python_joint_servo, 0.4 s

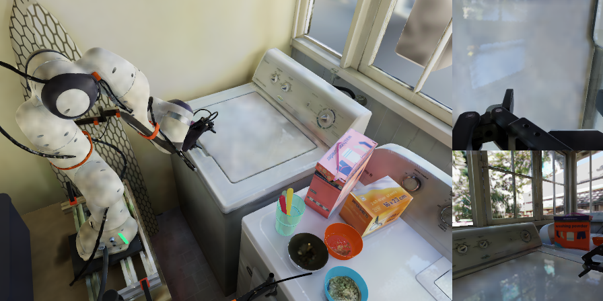R joints 17 -11 -6 -153 -111 173 26, 458 141 44, 65 2 -76, -76 -1 -65, 88. Camera 90 -729 899, 33 63 -70, 89 -46 0
arm.servo_j([0.299, -0.198, -0.112, -2.674, -1.934, 3.014, 0.462])
arm.gripper.move(0.088)

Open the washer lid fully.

arm.servo_j([0.281, -0.194, -0.092, -2.671, -1.936, 3.003, 0.468])
